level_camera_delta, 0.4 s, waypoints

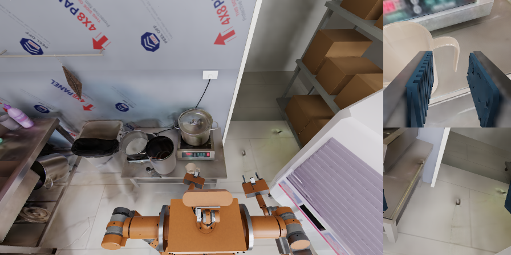R 425 1198 481, -1 39 92, 95 -28 13, 88. L 29 1327 559, 21 59 78, 95 7 -31, 25. Camera 1488, -1 78 62, 100 1 0

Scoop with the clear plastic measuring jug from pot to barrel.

R498501500500500500500 L518502494509480496501
